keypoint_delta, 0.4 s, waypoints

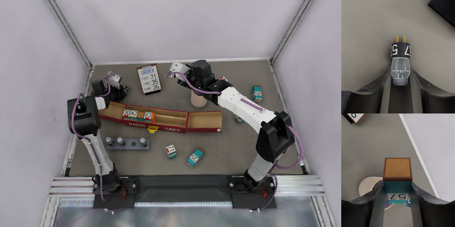R 59 730 596, -41 51 76, 47 -59 65, 35. L -321 945 673, 42 49 76, 88 0 -48, 30. Camera 965, -4 87 49, 100 5 0

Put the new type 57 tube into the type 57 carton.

R498492492493508479494544470 L500489500493500504507500496
